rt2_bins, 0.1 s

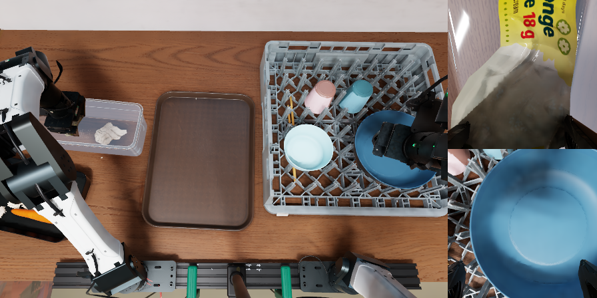R 275 -335 217, 40 -12 -91, -30 -95 0, 80. L 396 445 57, -2 1 -100, 100 -7 -2, 58. Camera 63 34 792, 33 0 -94, 0 -100 0

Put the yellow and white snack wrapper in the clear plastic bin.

0 128 128 128 128 128 128 46 128 128 128 128 128 128 207
